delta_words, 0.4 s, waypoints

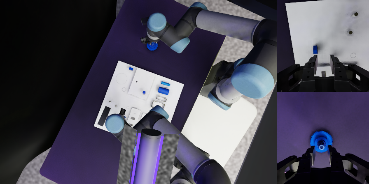R 77 1261 369, 1 100 0, 97 -1 26, 25. L -97 1272 -45, -1 100 0, 40 0 92, 26. Camera 1343, 0 100 8, 100 0 0

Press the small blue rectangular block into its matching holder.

R right 0 open 1 L left 16 down 3 near 14 cw 2 open 1
